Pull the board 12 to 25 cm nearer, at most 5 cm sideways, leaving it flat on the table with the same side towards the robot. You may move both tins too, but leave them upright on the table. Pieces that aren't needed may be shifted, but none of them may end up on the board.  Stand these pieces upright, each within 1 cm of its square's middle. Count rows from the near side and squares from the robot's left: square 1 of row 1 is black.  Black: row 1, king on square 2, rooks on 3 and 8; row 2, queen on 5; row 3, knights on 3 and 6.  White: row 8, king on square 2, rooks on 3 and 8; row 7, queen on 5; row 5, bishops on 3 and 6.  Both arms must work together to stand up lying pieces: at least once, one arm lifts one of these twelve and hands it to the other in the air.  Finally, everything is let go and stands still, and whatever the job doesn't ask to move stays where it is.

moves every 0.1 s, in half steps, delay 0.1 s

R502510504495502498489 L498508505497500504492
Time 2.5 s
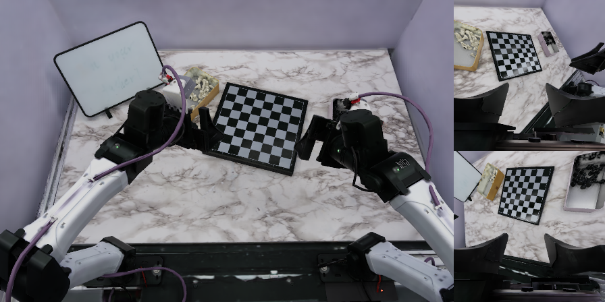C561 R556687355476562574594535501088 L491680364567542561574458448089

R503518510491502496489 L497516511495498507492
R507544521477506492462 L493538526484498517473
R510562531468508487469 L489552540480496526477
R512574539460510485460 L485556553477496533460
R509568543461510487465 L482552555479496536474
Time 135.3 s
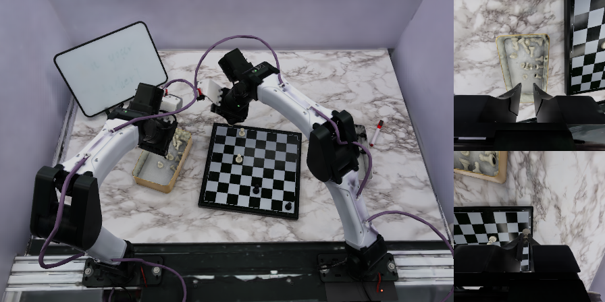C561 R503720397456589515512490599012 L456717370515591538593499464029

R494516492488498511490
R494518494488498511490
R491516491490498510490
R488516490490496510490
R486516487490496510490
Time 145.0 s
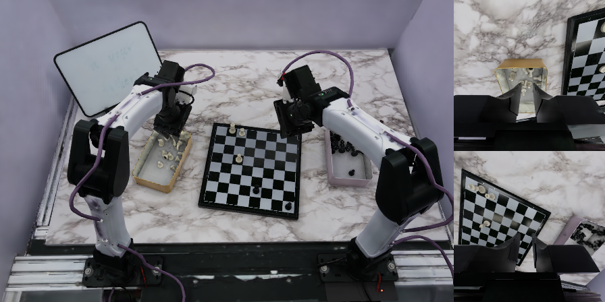C561 R547713382485588544596503527030 L463723385509597523594499466029

R584508480502562495500
R586510479499562494500
R587512476498562492500
R589514475496564493500
R589516471496564493500
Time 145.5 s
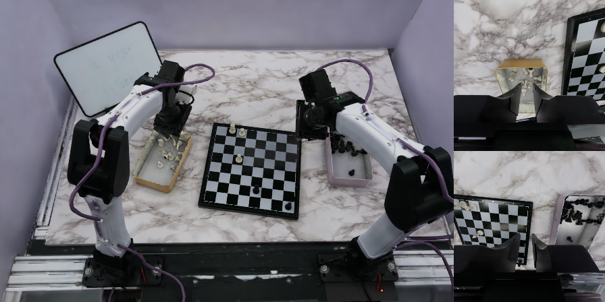C561 R559714379499589545600504493030 L463723385509597523594499466029

R589516471496564493500
R586516470497560490500
R577516470497554490500
R569516472497546490500
R553512476497532490500
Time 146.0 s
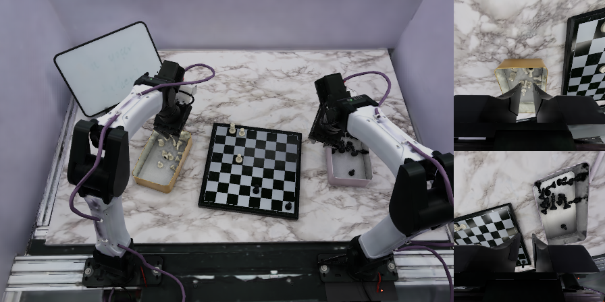C561 R571716375513591539591505459030 L463723385509597523594499466029

R548510479499528489500
R544508481499524489500
R546510480499524489500
R548510479499524489500
R547510477498524488500
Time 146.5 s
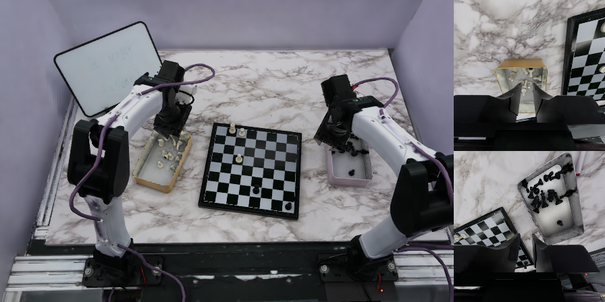C561 R575717374517591537586505449030 L463723385509597523594499466029

R545510478496522488500
R542508480496520488500
R537508480498516488500
R532508483498512488500
R528506485499508489500
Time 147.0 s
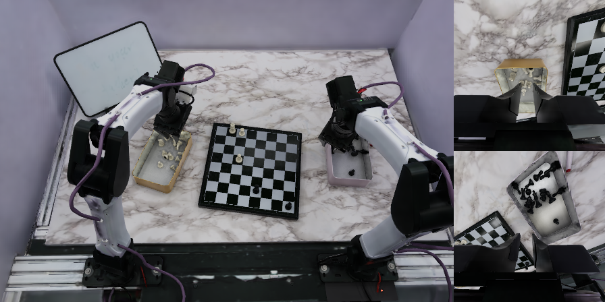C561 R578717373520592535581504442030 L463723385509597523594499466029

R527506483499506489500
R527506483498506488500
R526506484498506488500
R521504489499506489500
R517502493501504493500
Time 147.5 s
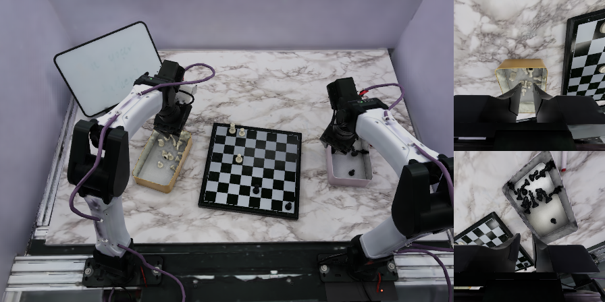C561 R579718372523591534580502440030 L463723385509597523594499466029

R512502496
R506500499
hold
R497500504
R496500502
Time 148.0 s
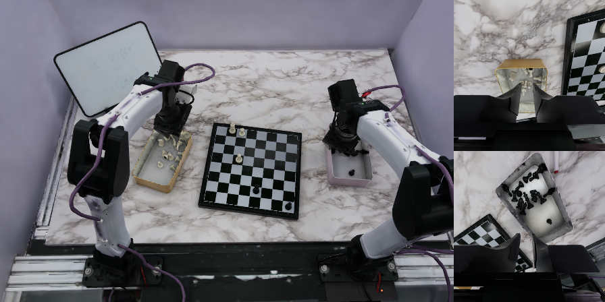C561 R582718371526591533579500439030 L463723385509597523594499466029

R496500502
R496500502
R496500502
R496500502
R496500502
R496500502
R496500502
R496500502
R496500502
hold
R507492505506508511500 L504506498500500500495
R516484509511514521500 L505510497498500501495
R522480511515522533500 L507516496496502502500
R523478513520524537500 L509520495
R516488514520522542500 L509534495492502502500
R510496515520522542500 L510544493488502504500
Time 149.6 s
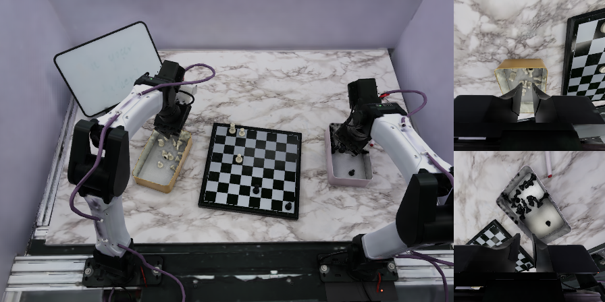C561 R587715372518591538569516430030 L463723385509597523594499466025

R510502519521522543500 L508552494487502505500
R508506523523520542500 L508552494487502505500
R501502522518514534500 L507536496490502503500
R496506522518510529500 L505530497493502504500
R492506523519508526500 L505526497495502503500
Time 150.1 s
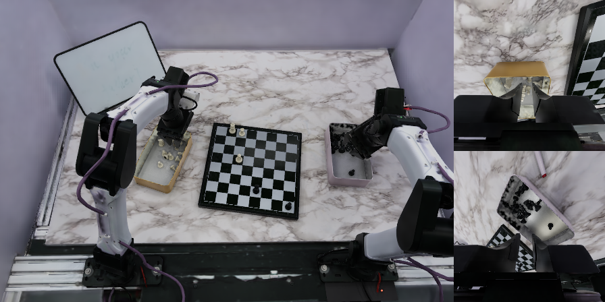C561 R591717373506589545554535423030 L463731384507599515594499465025

R494508519514506522500 L504522495
R492508515511504517500 L504522495495502503500
R488502520510498510500 L504522495
R485510515508496507500 L504522495495502503500
R485514510506496506500 L506522494
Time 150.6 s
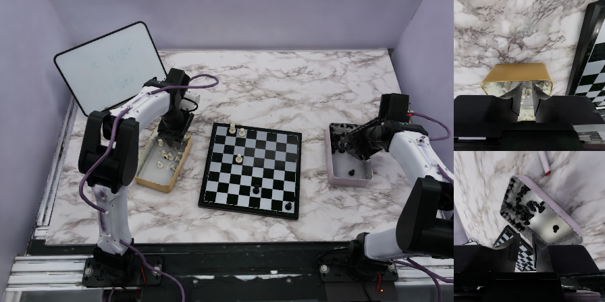C561 R591719374501587549548542423030 L463733383506599513594499465025

R486516508504496507500 L506524494494502501500
R489512508503496505500 L506520494
R490506510503498505500 L505516497
R491506509 L505512497
R490506507 L505508497
